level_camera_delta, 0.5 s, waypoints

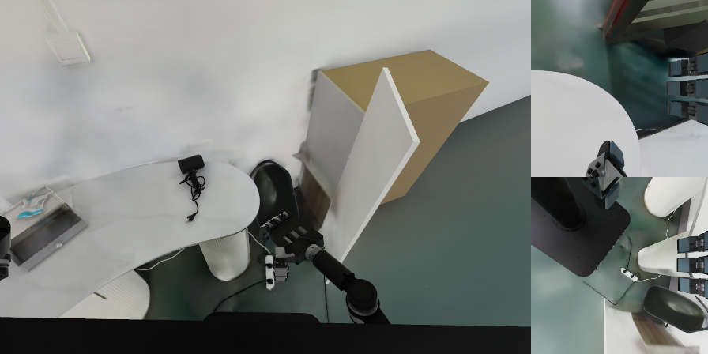R 59 787 306, 10 95 -30, -7 -30 -95, 114, tips -111 -40 144, -161 -173 131, -136 -196 130, -109 -214 123. L -952 802 150, 0 100 2, -48 2 -88, 97, tips -111 48 142, -147 159 135, -120 177 135, -95 197 127. Base. Camera 956, 1 77 64, 100 -2 0

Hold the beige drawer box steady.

R500500500500500500500t500500500m500500500r500500500 L500500500500500500499t500500500i500500500r500500500 B477491523
